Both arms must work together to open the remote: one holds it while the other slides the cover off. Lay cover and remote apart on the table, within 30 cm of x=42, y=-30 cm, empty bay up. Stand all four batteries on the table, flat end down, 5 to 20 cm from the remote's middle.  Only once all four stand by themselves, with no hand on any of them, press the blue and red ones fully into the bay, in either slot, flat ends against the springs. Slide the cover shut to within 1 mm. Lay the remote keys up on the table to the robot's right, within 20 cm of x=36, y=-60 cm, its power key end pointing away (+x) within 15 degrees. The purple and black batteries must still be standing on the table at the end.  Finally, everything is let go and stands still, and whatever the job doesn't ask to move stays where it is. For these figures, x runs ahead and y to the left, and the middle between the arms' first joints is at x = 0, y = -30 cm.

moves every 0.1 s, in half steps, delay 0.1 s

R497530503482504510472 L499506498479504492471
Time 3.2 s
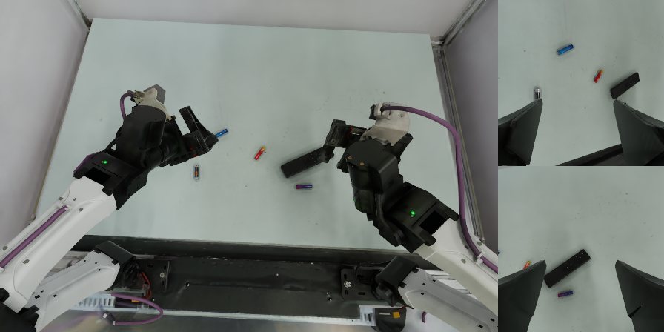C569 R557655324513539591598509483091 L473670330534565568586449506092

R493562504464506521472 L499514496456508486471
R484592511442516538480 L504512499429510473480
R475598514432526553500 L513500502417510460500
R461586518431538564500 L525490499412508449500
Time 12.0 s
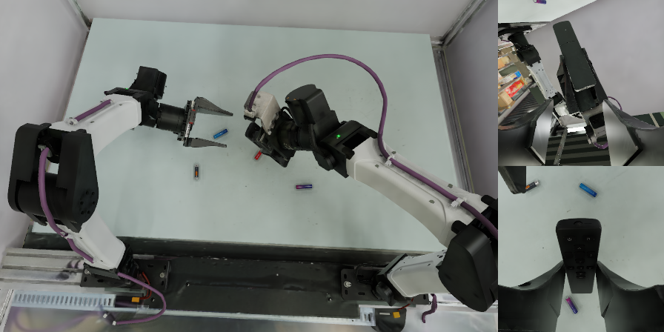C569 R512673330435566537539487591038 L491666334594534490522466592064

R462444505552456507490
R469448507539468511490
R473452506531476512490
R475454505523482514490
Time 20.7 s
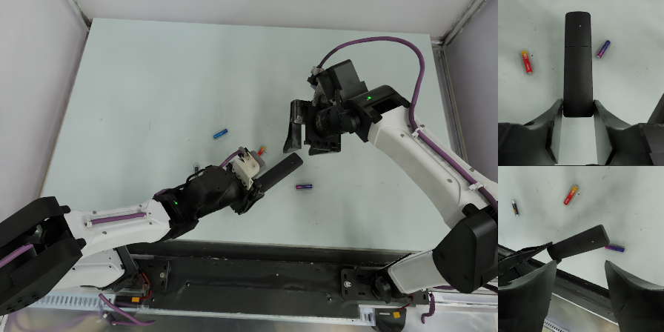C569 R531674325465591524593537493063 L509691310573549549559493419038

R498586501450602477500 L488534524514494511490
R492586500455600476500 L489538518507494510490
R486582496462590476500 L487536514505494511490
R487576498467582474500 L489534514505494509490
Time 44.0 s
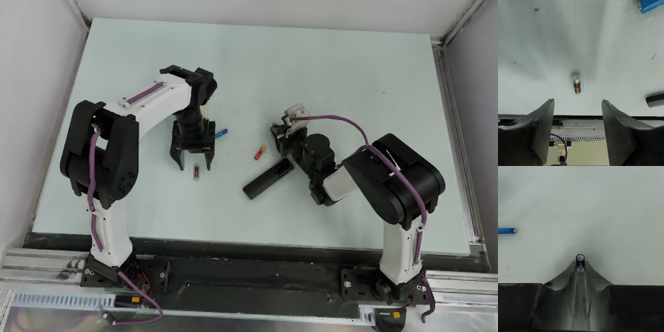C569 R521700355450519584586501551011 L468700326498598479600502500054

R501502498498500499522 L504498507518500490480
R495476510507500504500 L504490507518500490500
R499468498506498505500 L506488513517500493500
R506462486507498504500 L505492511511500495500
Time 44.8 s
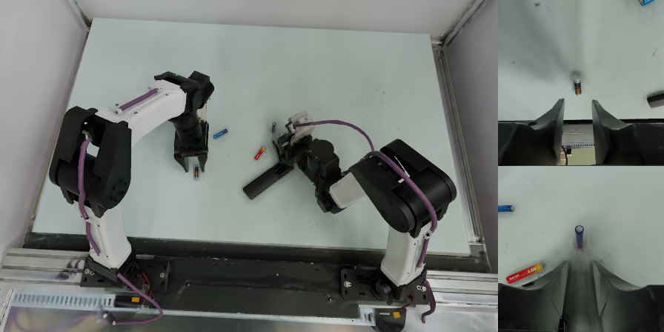C569 R526703346452530582586501550033 L468700325501599484600499500034

R494410508518498511500 L502494508506500498500
R486412517520498513500 L502494508
R485422521520498513500 L502496506
R485428521520498513500 L501498504
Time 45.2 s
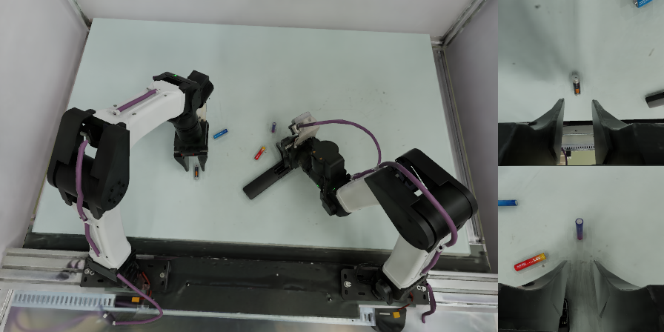C569 R527701344452533582587501550033 L468699326502599486600498500034

R484422524523498514500
R483418526525498515500
R482422524525498515500
R484434524520498513500
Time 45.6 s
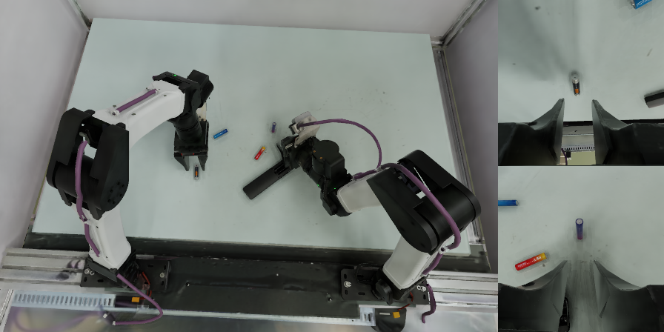C569 R527698345452529583586501550033 L468699326503599487600497500034

R489452520515500510500
R492468515511500507500
R491478511507500504500
R494488508
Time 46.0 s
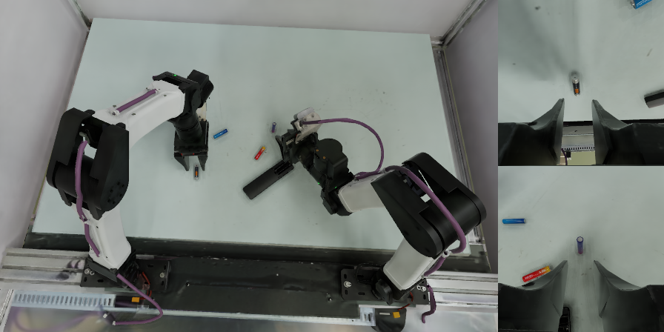C569 R526693347451522584586501550033 L468699326503599487600497500034

R497496503
hold
R502506499
R502506499
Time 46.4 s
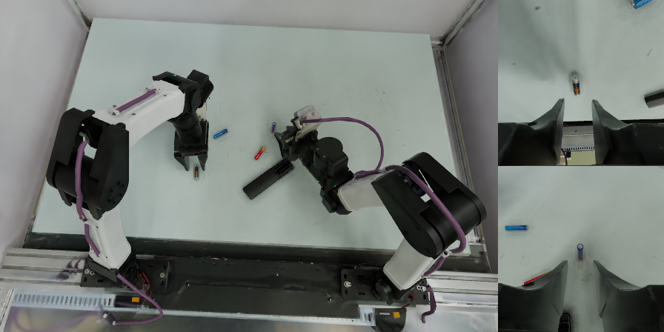C569 R525691348451521584586501550033 L468699326503599487600497500034

R502506499
R502504499
R502506499
R501506498
R501504498
R501506498
R501506498 L499508496498498501500
R499504498 L496516493496494501500
R501506498 L496526493492494502500
R501504498 L496532493490496503500
R499504498 L493538492487496506500
R499504498 L493538492487496506500
L493538492487496506500
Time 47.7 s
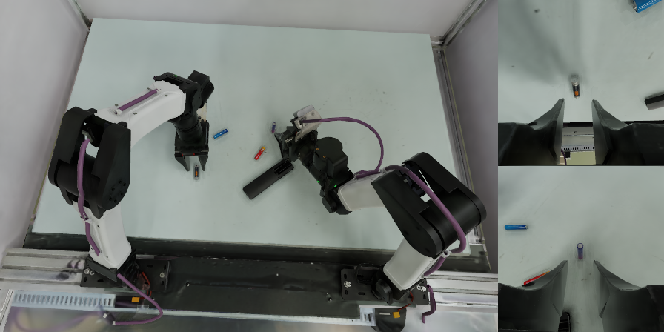C569 R525692348451521584586501550033 L468702326502599485600498501034

L496532495491496505500
L497532497491496505500
L498536499489496505500
L498532499490498503500
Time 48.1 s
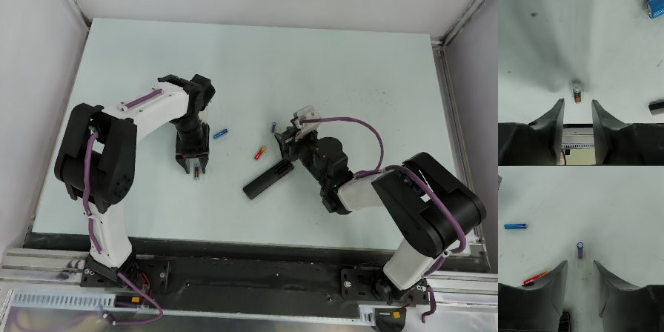C569 R525692348451522584586501550033 L468704325500598482600500501034

L498526499492498502500
L497518497494498502500
L497516497
L495516497
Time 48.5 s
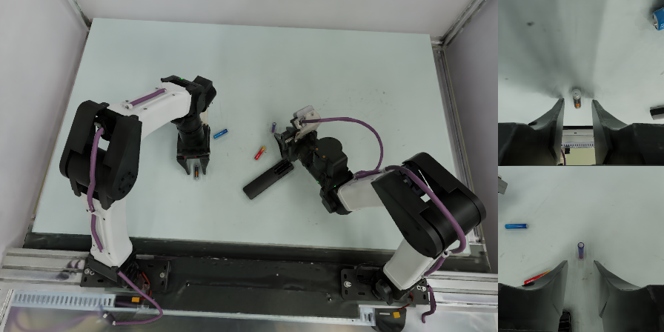C569 R525692348451522584586501551033 L468705325500598481600500501034

L495516497
L495514497
L497512497
L499506498
hold
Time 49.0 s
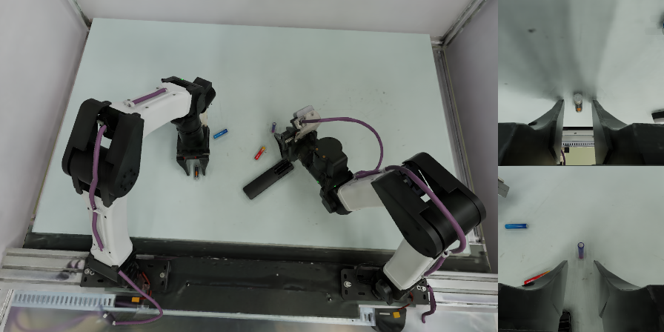C569 R525692348451522584586501551033 L468707325500598479600501502034

hold
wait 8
L499502498500500500466
L499502498500500500466
L498502499501500502478
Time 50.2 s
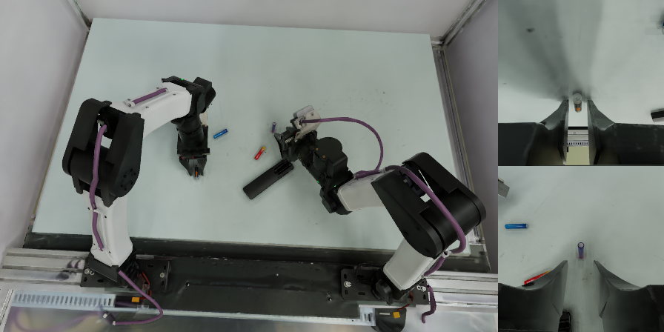C569 R525692348451522584586501551033 L468707325500598478600500502009

L496502499501500502491
L496502499501500502491
L496502499501500502491
L498502499
L498502499
L496502499
L496502499
L496502499
L495502497
L497502497
L497502497
L495502497
L495502497
L495502497
L497502497
L497502497
L499480498501502502491
L502460501504502499491
L531436533533512486491
L557410566565522472491
L590392601601534460491
L611382621625542449491
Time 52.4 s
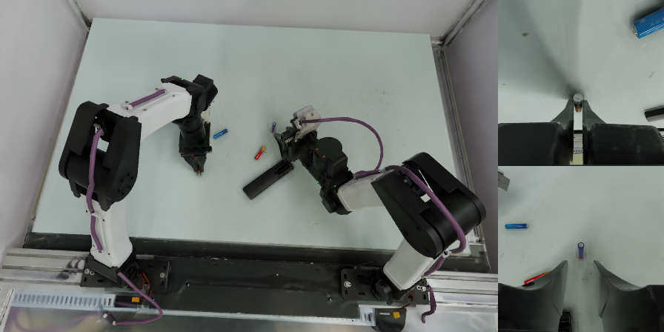C569 R525692348451521584586501551033 L473702330506600496600494496009

L613388621629542449491
L608394618629540451491
L596398607622536455491
L592388598620534456491
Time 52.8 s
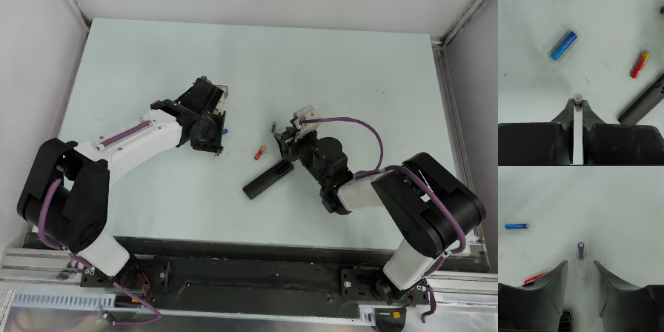C569 R525692348451521584586501551033 L485696340529586541594482471009

L585380592617530457491
L581372584615526458491
L577372575609522459491
L570372567605518461491
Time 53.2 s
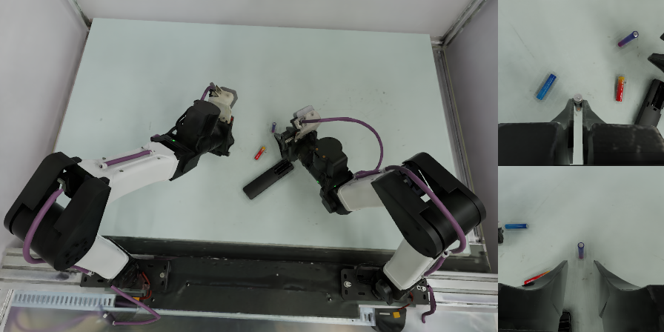C569 R525692348451521584586501551033 L493693346546559566587485453009

L563392558594516466491
L553420547584514473491
L544444535569512480491
L538450530561510482491
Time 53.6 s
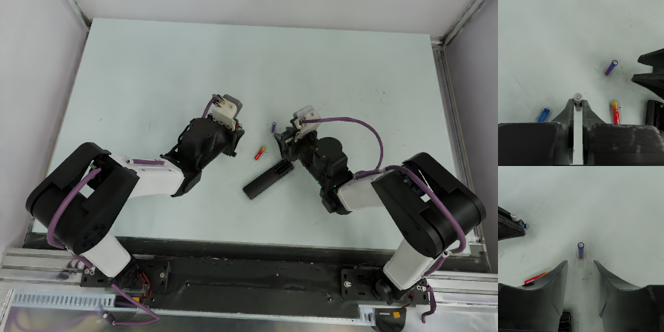C569 R525692348451521584586501551033 L499693351555534576582493444009

L530456524548508486491
L527466519538506489491
L521466515529506491491
L518466511525504493491
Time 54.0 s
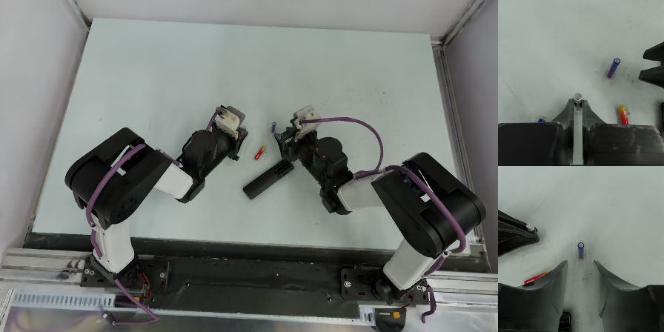C569 R525692348451521584586501551033 L501698353557525578581498441009

L515466510521504494491
L515470508519504494491
L512478507513504496491
L512486505510504499491
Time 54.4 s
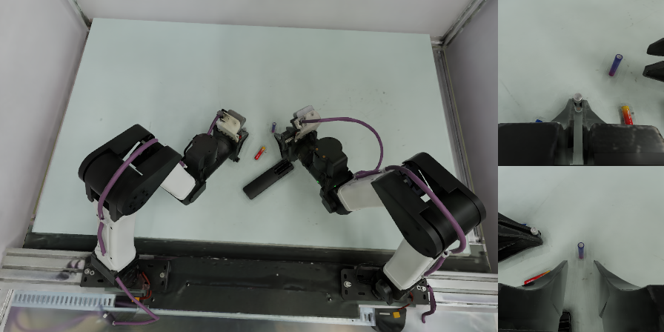C569 R525692348451521584586501551033 L501699353558523579581499441009

L509494502508504500491
L508500500505504503491
L508500500505504503491
L508500498504504505491
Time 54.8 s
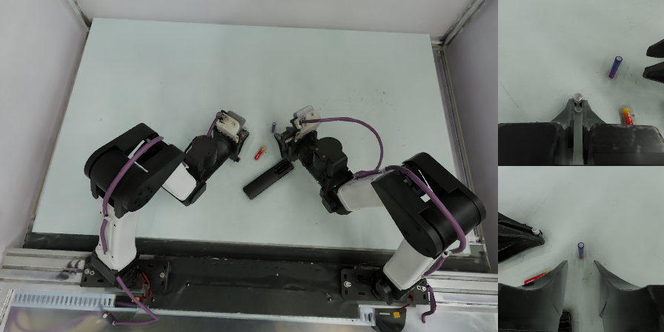C569 R525692348451521584586501551033 L501699353558520579581499441009

L506500498502504506491
L506500498502504506491
L506500498502504506491
L506500498502504506491
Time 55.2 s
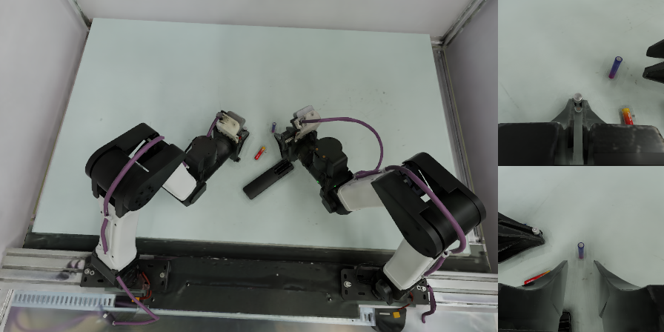C569 R525692348451521584586501551033 L502699353558520579581499441009

L506500498
L506500498
L506500498
L506500498
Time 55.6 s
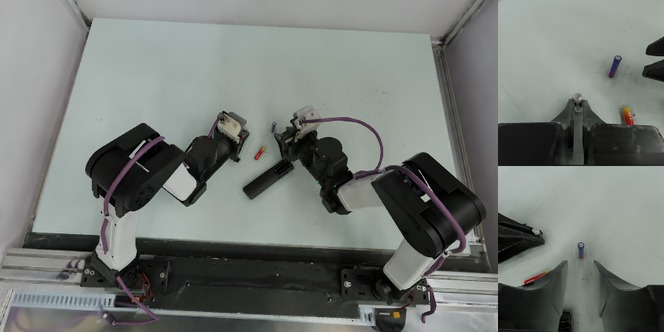C569 R525692348450521584586501551033 L502699353558520579580501440009

L504500499
hold
hold
hold
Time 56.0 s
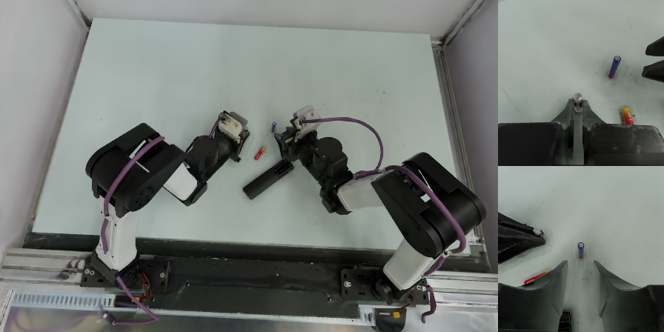C569 R525692348450521584586501551033 L502699353558520579580502440009

hold
hold
hold
hold
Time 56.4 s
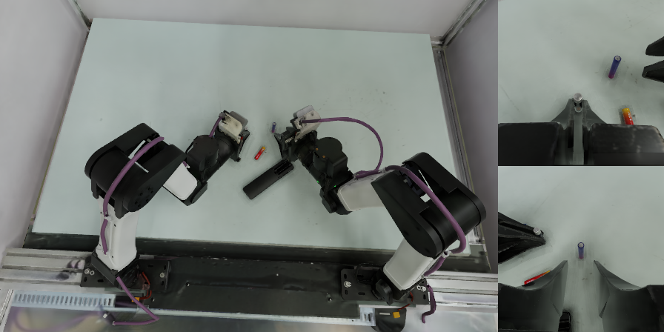C569 R525692348450521584586501551033 L502699353558521579580502440009

L499500498499500498525
L500500500499500498525
L500498500499500498522
L504480505507500494500
